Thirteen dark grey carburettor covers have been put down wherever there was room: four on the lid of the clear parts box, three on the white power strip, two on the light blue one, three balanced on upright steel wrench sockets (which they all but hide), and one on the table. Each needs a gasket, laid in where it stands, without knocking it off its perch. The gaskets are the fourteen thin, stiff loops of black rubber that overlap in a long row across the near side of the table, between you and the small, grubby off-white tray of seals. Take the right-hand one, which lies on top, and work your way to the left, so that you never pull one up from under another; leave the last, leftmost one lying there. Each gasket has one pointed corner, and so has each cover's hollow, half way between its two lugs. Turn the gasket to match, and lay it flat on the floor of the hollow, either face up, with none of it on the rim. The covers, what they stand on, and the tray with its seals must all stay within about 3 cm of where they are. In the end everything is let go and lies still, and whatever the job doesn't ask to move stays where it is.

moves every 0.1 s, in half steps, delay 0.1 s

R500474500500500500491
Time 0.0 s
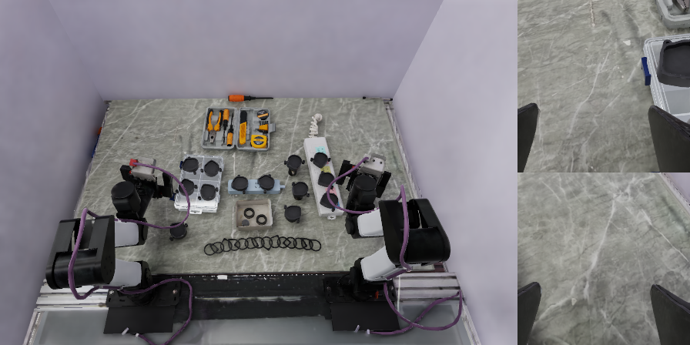C558 R587719386535520591594496465089 L421716384513518598599507486089

R500450500500500500491
R488440484491500504484
R476436473485498508490
R461462451470498513484
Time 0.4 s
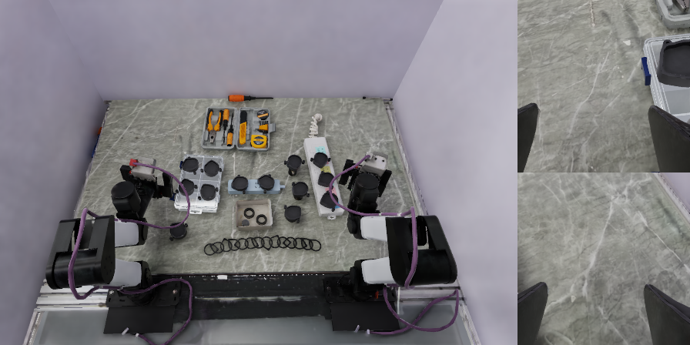C558 R585711385534521592594497466072 L421716384513518598599507486089

R453496427453500515490
R469522435455504512493
R472532426450506512490
R475534420449508513490
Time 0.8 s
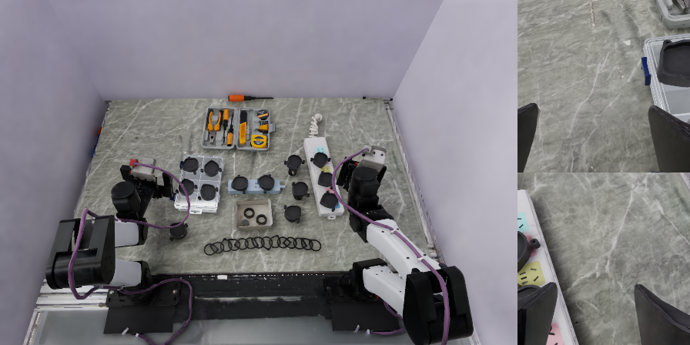C558 R578709377528537589595498470061 L421716384513518598599507486089

R478518436460506510493
R475504434464506512490
R471508427462508511490
R478504440470508509493
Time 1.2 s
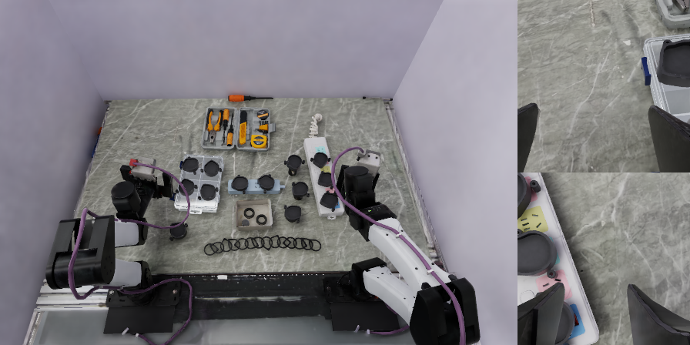C558 R572712367524557579596497472045 L421716384513518598599507486089

R474504436469508511490
R475506429466510511491
R480500444475510509493
R472502439470506509490
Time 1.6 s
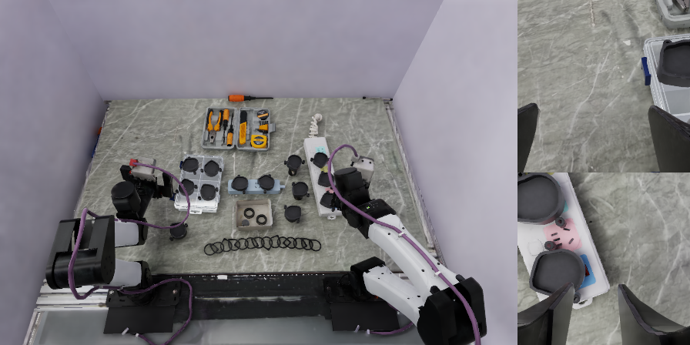C558 R566714358520570569596498474036 L421716384513518598599507486089

R471512432465506510490
R473508444470506509493
R467512439468504512490
R466516433464506512490
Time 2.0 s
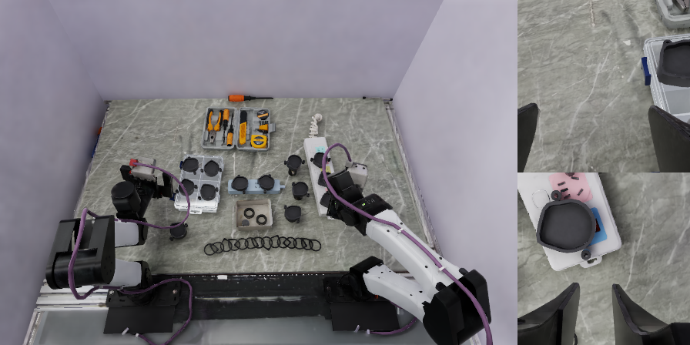C558 R562717350518580557596497473025 L421716384513518598599507486089

R469510444471504512493
R466514445469504511500
R470512447471506512500
R469514449471504512500
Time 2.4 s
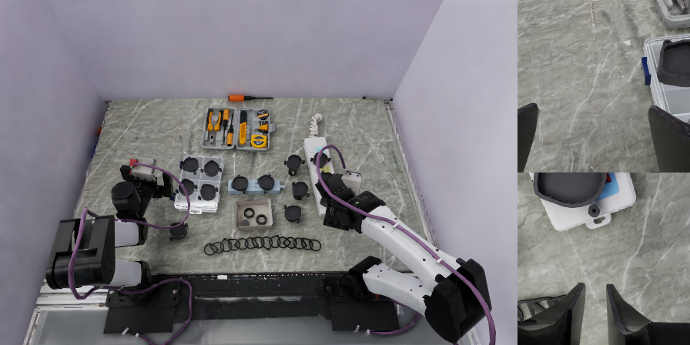C558 R557721342514589544597498474018 L421716384513518598599507486089

R476504464479504509500
R480504471482504508500
R482504474485504506500
R481504476485502506500
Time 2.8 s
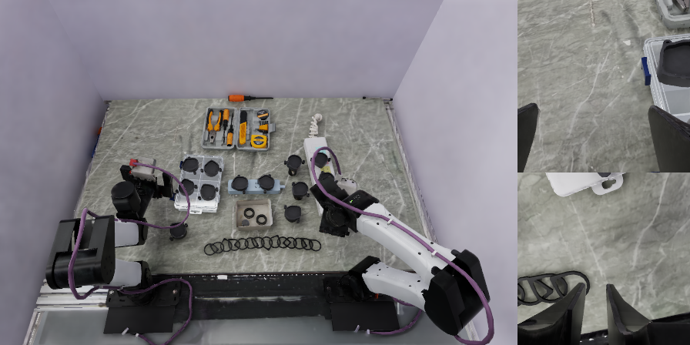C558 R554724337511593534596499474018 L421716384513518598599507486089

R485504478486502504500
R488504480486502504500
R491506479487502502500
R491506479487502502500
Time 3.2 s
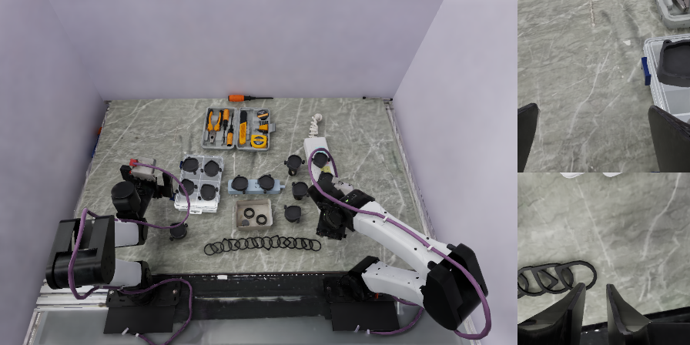C558 R552726334508595529597500474018 L421716384513518598599507486089

R492506477488502500500
R495506479490502501500
R500504484492502498500
R502502488494502499500
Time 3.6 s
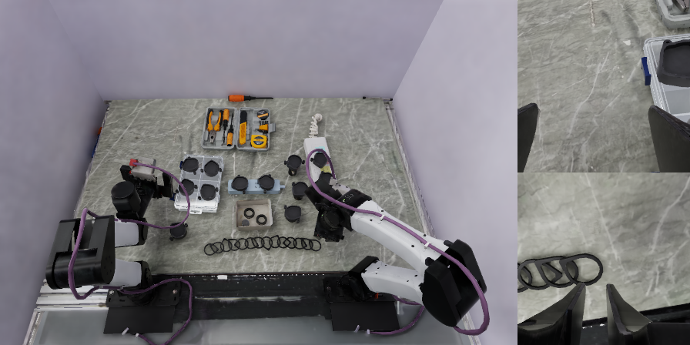C558 R550726333506596526597501474018 L421716384513518598599507486089

R504502489495502497500
R506502489495502497500
R506500489496502495500
R506500489
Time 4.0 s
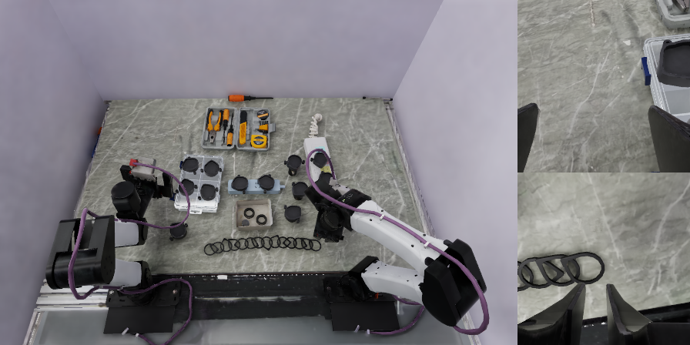C558 R550727333506596526596501473018 L421716384513518598599507486089

R507500492
R505500496
R504498500
hold
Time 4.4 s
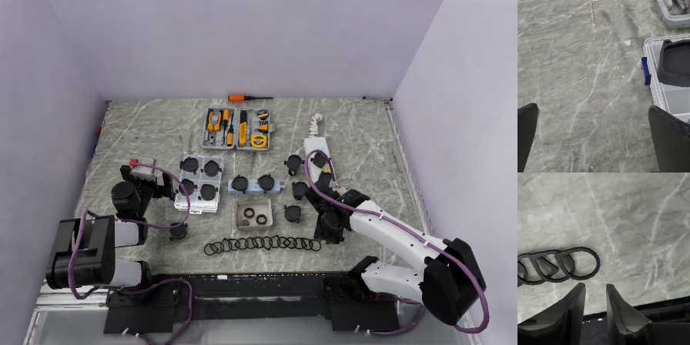C558 R551727331507597523596499473018 L421716384513518598599507486089

R503498504
R500498504
R500498504
R500498504
R500498504
R500498504
R500498504
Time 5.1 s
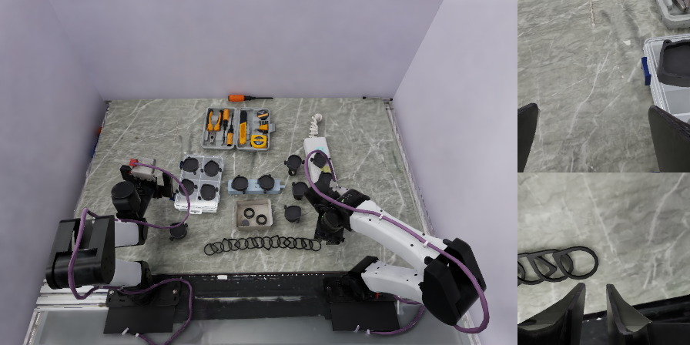C558 R551727331508597523596499473018 L421716384513518598599507486089

R500498504
R498498504
R498498504
R498498504
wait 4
R496514500
R496528500
R495538497
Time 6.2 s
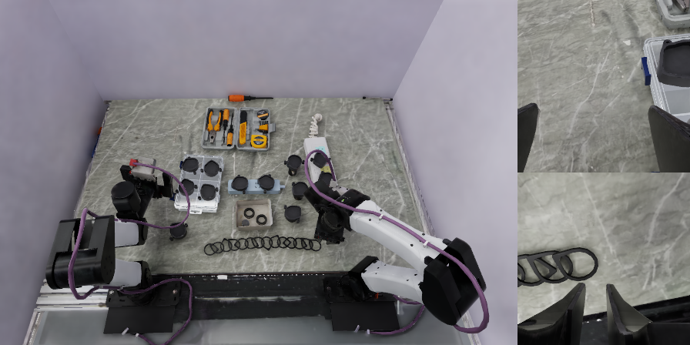C558 R550727332508597524596499473018 L421716384513518598599507486089

R498546492
R500544487497500501500
R501536489
R502532492
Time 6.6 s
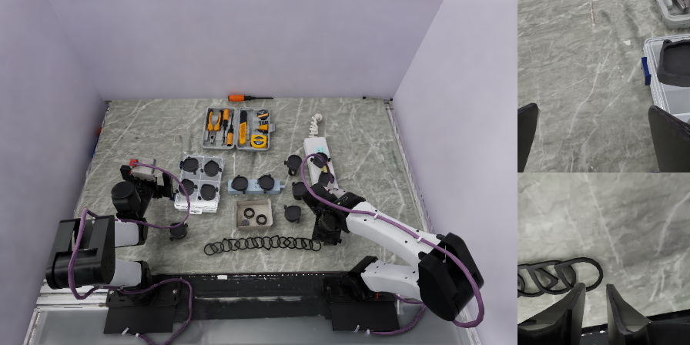C558 R550731332507597525596499473018 L421716384513518598599507486089

R503532490
R504530489
R505526487
R504520489
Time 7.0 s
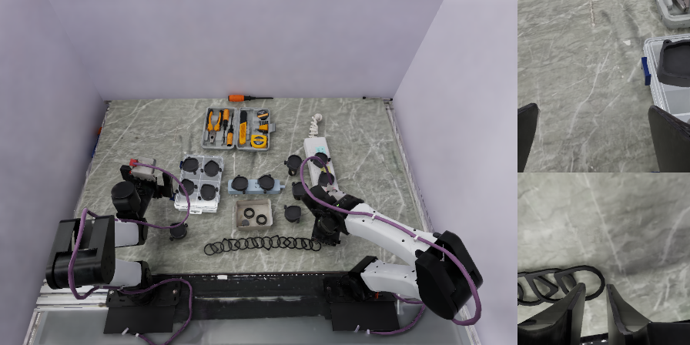C558 R549734332507597525596500473018 L421716384513518598599507486089

R505518487
R506520485
R508522486
R506522485
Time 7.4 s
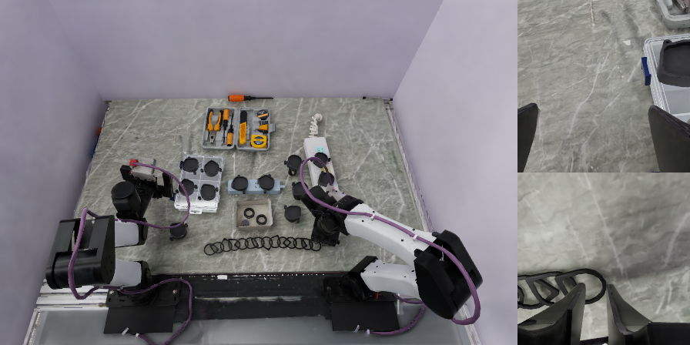C558 R550735332507597525596500473018 L421716384513518598599507486089

R502514492
R497508496
R497506496
R500506496
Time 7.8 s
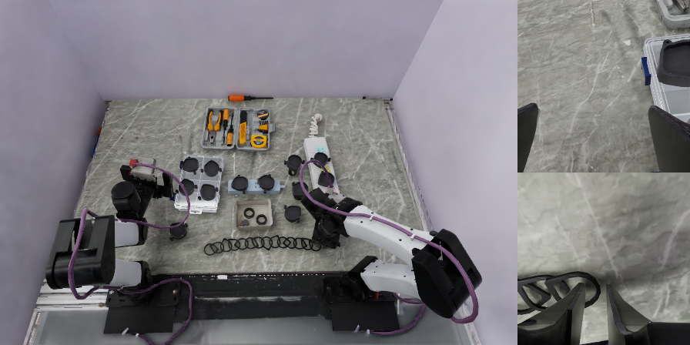C558 R550736331507597525596500473018 L421716384513518598599507486089

R501506494
R501506494
R500504496500498500482
R500504496500498500482
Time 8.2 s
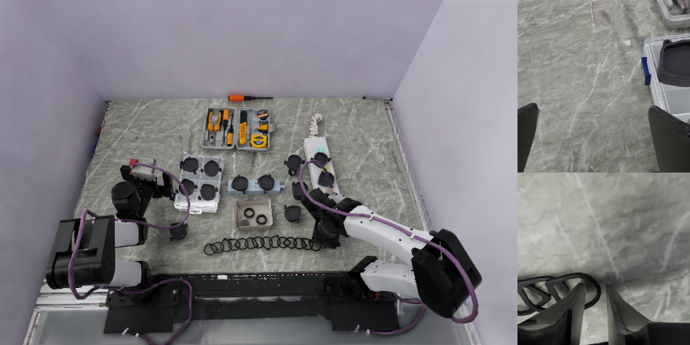C558 R551737331508597525596499473011 L421716384513518598599507486089

R496504495499498502489
R496504495
R496504495
R496504495
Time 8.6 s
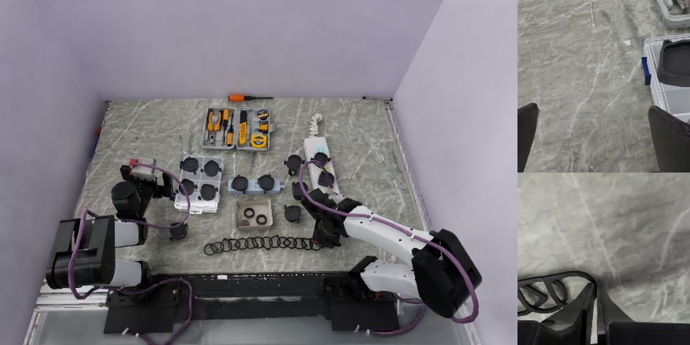C558 R551736331508597525596498474003 L421716384513518598599507486089

R496504495
R496504495
R496504495
R496504495
R496504495
R496504495
R496504495
R496504495
R496490495
R496476495
R494446499498494499498
R491416504497488496498
R475384525501482494498
R470374538501476489498
R465386552499472481498
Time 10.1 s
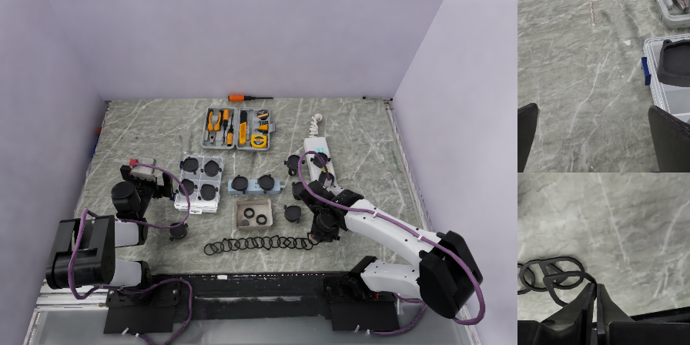C558 R546723335506596527598500478003 L421716384513518598599507486089

R467404561496470473498
R467430564496470473498
R468446567500472475498
R474456561500474479498
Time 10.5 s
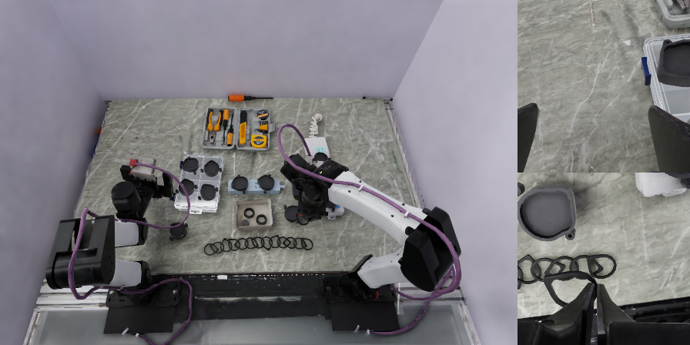C558 R537712346510596527599492490003 L421716384513518598599507486089

R470464563502476480498
R465468568503476481498
R465470568505476482498
R464476571505476482498
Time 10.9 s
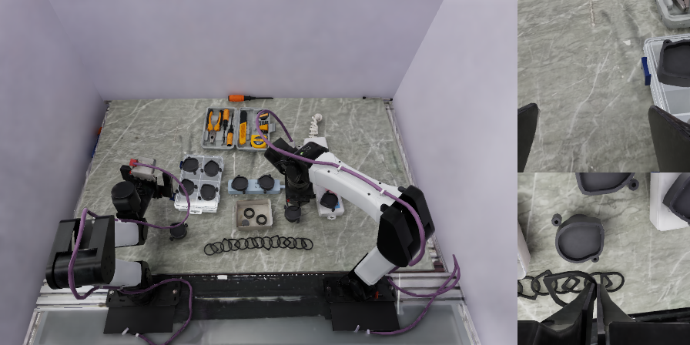C558 R530710356514595528599486499003 L421716384513518598599507486089

R462478575505476482498
R463480573505476482498
R463486573505476482498
R464490569507476483498
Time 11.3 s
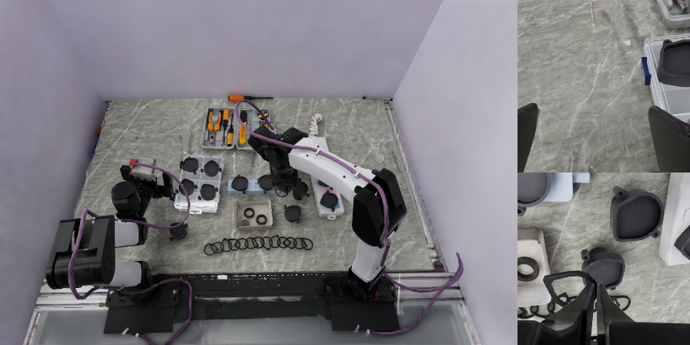C558 R522710367516594531598480508003 L421716384513518598599507486089

R466490566507476483498
R480488549505482487498
R485490540505484487498
R491492534504486489498
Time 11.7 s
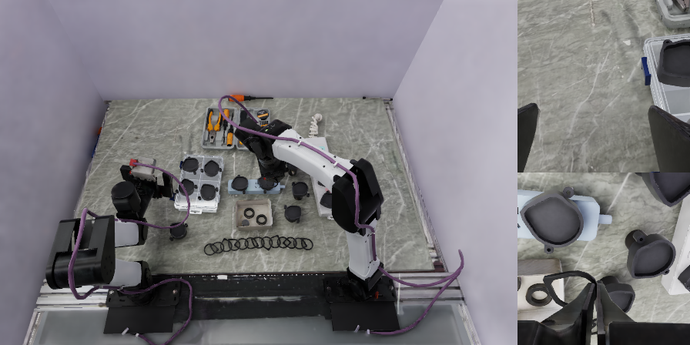C558 R516712375518593534596476515003 L421716384513518598599507486089

R490492535506486489498
R490494531506486489498
R492492527505488491498
R490488527507490492498
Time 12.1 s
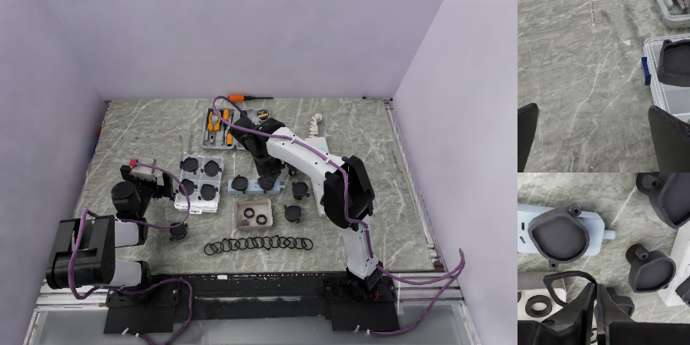C558 R514714379519592534594473520003 L421716384513518598599507486089

R489486528507490495498
R492488527506492494498
R493490526506492494498
R494488524506492494498
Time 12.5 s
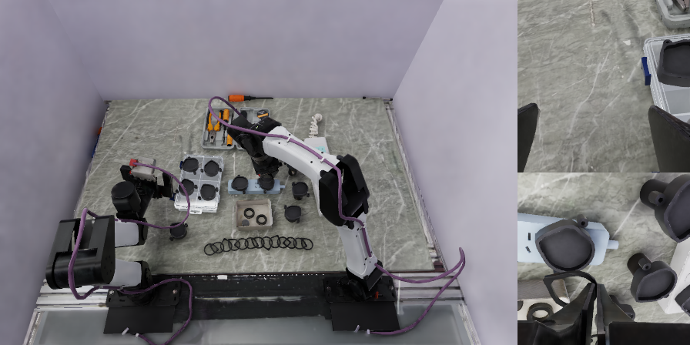C558 R512715381519591536594472521003 L421716384513518598599507486089

R498486517506494494498
R500482513505494496498
R500480512506496497498
R500480512506496497498
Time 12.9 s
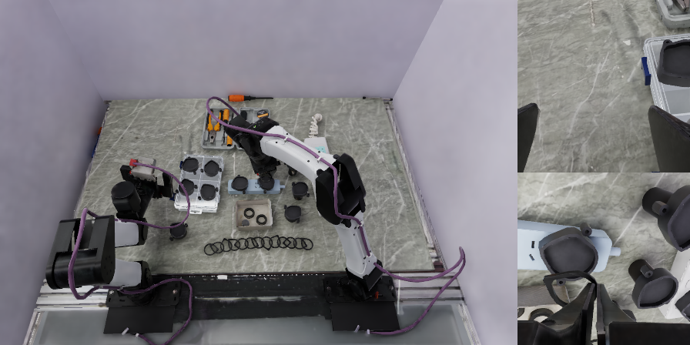C558 R512715382519591536593471522003 L421716384513518598599507486089

R503482511505496496498
R501484510504496497498
R504488505
R504498500
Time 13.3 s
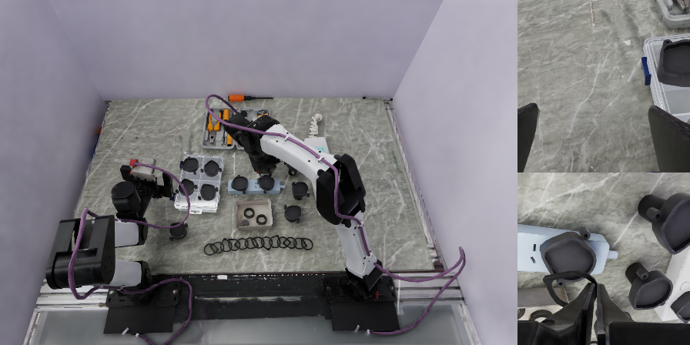C558 R511713384519590539593470523003 L421716384513518598599507486089

R506500497
R503500499
hold
hold
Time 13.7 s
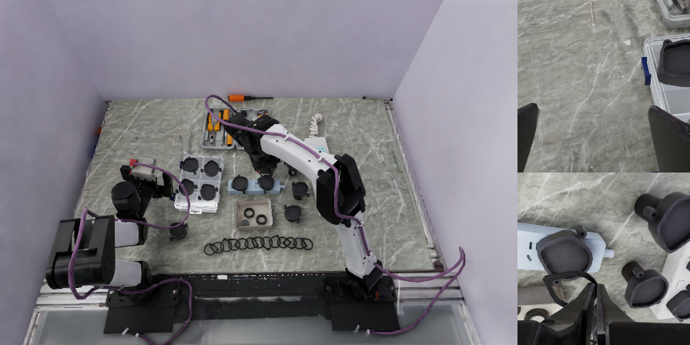C558 R512713383520590538592469524003 L421716384513518598599507486089

hold
R504502502502500501498
R508502502504498502498
R508518502
R506534501
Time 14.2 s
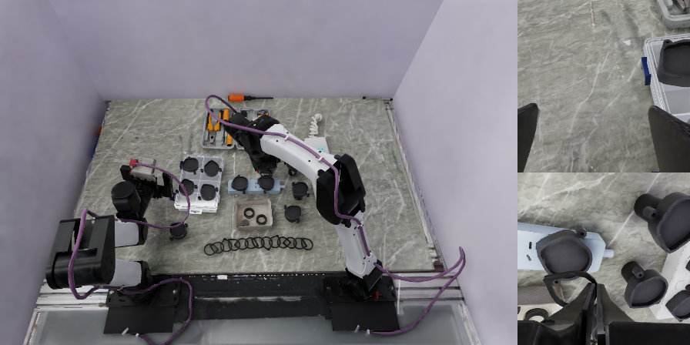C558 R512714383520590538592469525003 L421716384513518598599507486089

R503526499
R498520504506498506498
R496518507506500506498
R499520506506500506498
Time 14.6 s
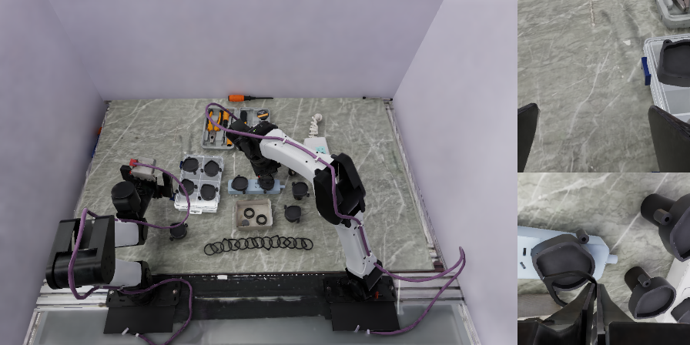C558 R513720383521590537591468526003 L421716384513518598599507486089

R500516504506500506498
R501512503504500505498
R501506503504500505498
R500502504504500505498
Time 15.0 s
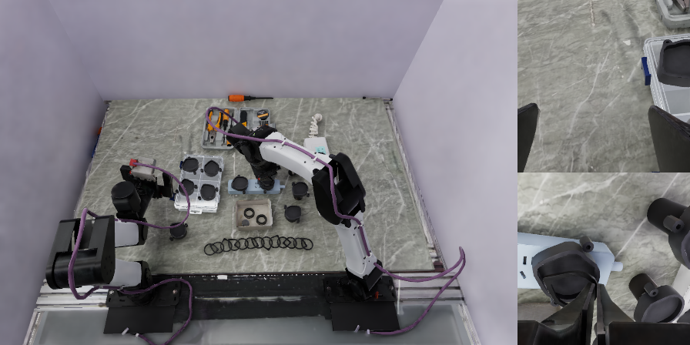C558 R512722383520590538591468526003 L421716384513518598599507486089

R501506503
R502510501
R503514499
R501512498
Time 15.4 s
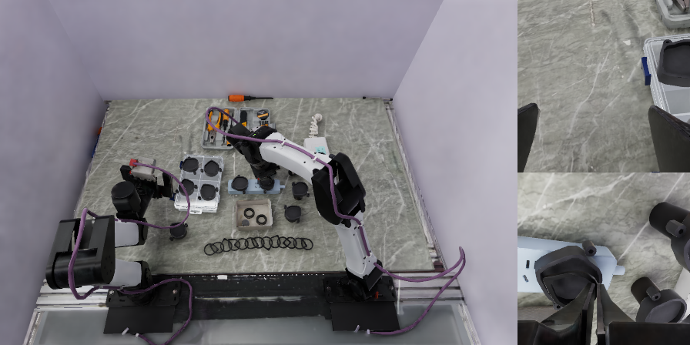C558 R512723383520590539591469526003 L421716384513518598599507486089

R501510498
R501506498
R503506499
R504506497
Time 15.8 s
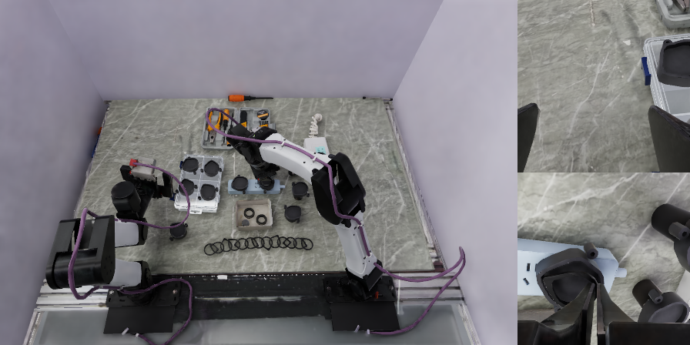C558 R512724383519590539592469526003 L421716384513518598599507486089

R504506497
R501504498
R498504499
R498504499
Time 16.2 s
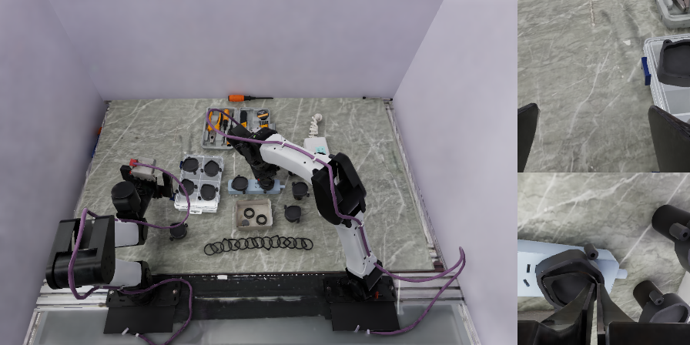C558 R512724384519590540592469526003 L421716384513518598599507486089

R500504500
R500504500
R500504500
R498504499
R498504499
R498504499
hold
R500498500
R498492499
R498492499
R498492499
R503490499
R508488498501502498498
R508494498
R506500497
R505502498
R504502497
R502502496
R504502497
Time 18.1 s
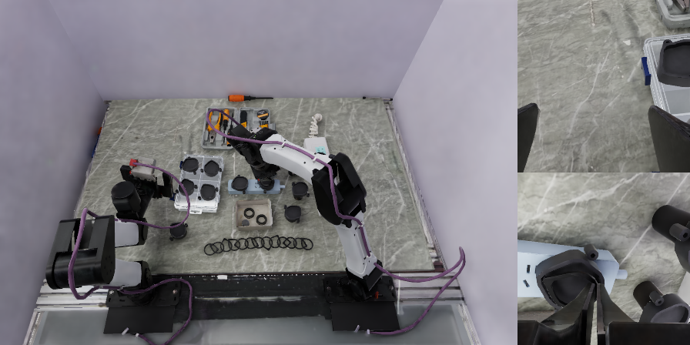C558 R512724384519590540592469525003 L421716384513518598599507486089

R504502497
R505502498
R504502497
R503502499
R501504498
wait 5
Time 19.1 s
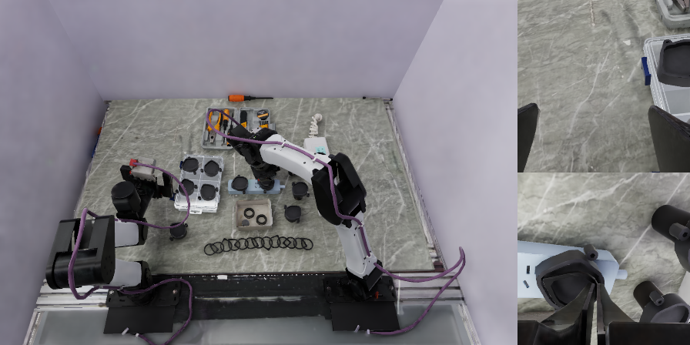C558 R512724384519589540592469525003 L421716384513518598599507486089

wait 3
R500498500
R498492499500500500498
R498492499
R500492500
R503490499
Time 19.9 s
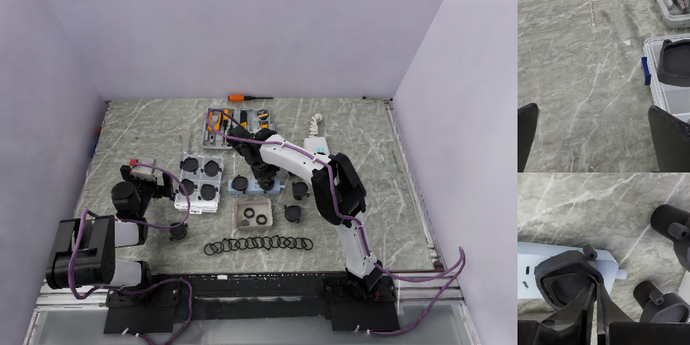C558 R512724384520589541592469524003 L421716384513518598599507486089

R508488498497500496498
R506494497
R505500498
R502502501
R497502501
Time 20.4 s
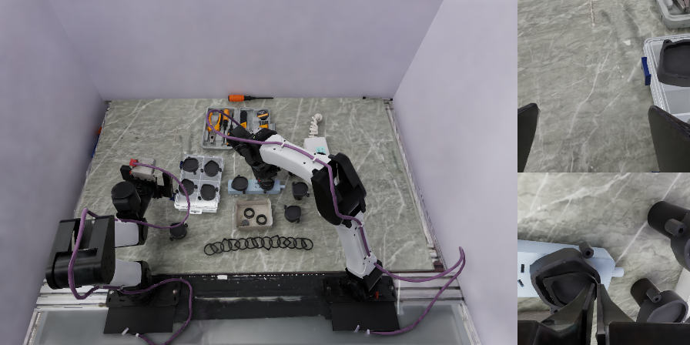C558 R513724383521589540591467524003 L421716384513518598599507486089

R497502501
R496500503
R496498503
R495498502
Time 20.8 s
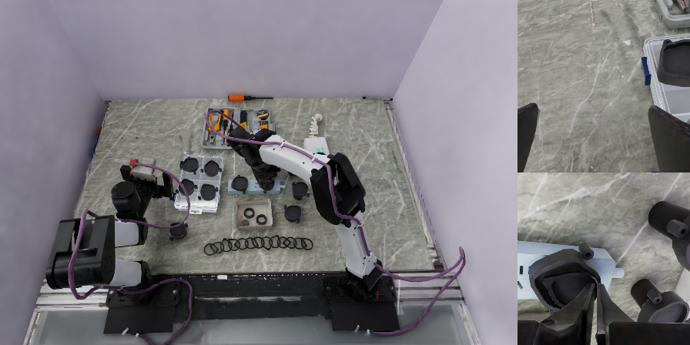C558 R513725383522589539591467524003 L421716384513518598599507486089

R495496502
R495496502
R492498502
R492498502
R492498502
R492496502
R492494502
R492494502
R493494501
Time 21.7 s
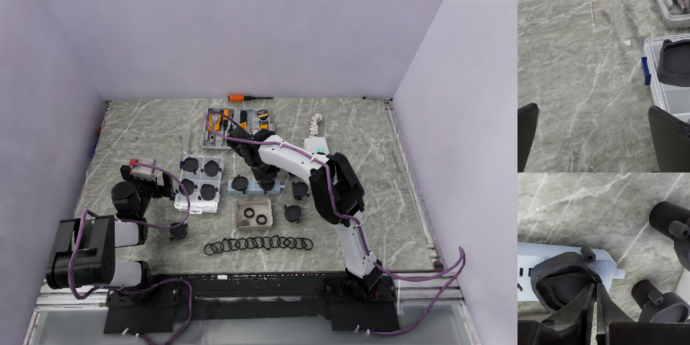C558 R513725383522589539591467524003 L421716384513518598599507486089

R495494502
R497494501
R497496501
hold
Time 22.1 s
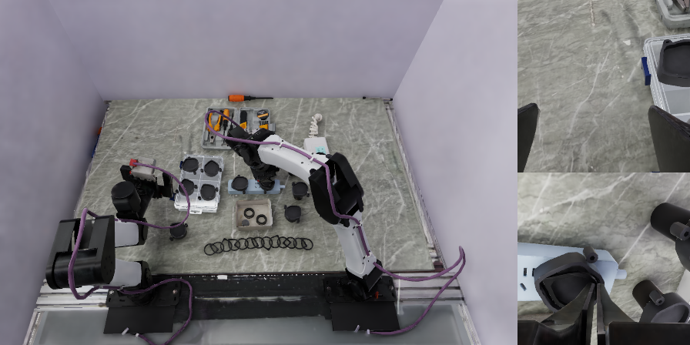C558 R512725383522589540591467524003 L421716384513518598599507486089

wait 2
R500498500501500503514
R500498500501500503510
R500498500501500503508
hold
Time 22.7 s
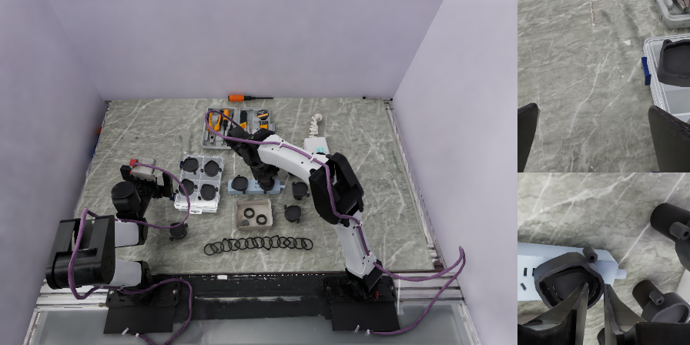C558 R512725383522589540591467524013 L421716384513518598599507486089

hold
hold
hold
hold
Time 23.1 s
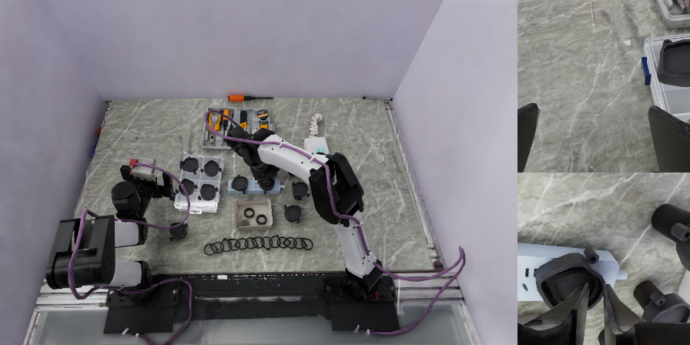C558 R512725384521589540591467524013 L421716384513518598599507486089

R504498497
R504498497
R501494498
R500492500
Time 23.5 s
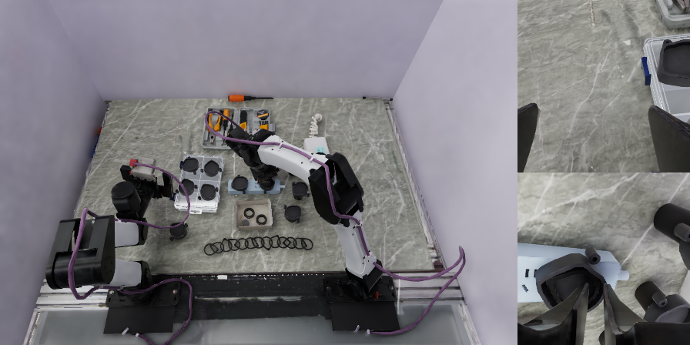C558 R512726383522589539591467524013 L421716384513518598599507486089

R500492500
R500492500
R500494500
hold
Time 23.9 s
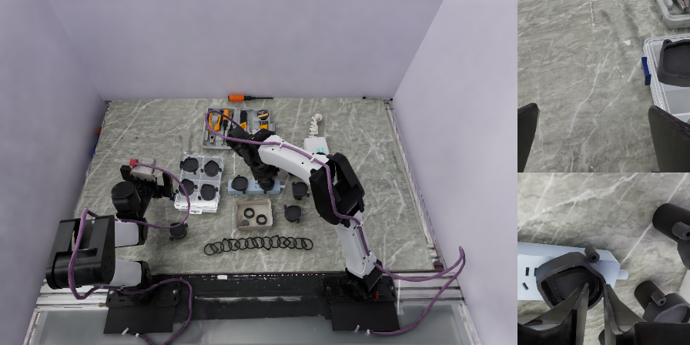C558 R512724383521589540592468524013 L421716384513518598599507486089

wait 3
R500480500
R501458498
R507430492496498503500
R508406486496496507500
